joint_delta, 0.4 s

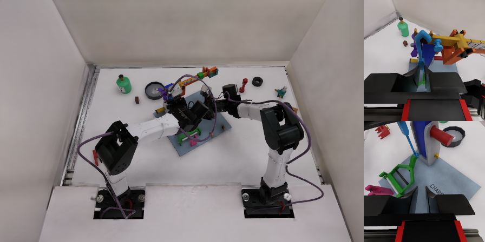R joints 19 112 64 7 -54 -28, 381 -34 70, 14 91 -39, 97 -20 -13, 20. L joints -51 103 74 -24 -71 -59, 371 86 170, 86 45 -26, 49 -86 12, 14. Camera -169 41 950, 50 1 -87, -1 -100 -1

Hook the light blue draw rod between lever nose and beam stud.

R500500500500500500499 L500532550436497491486
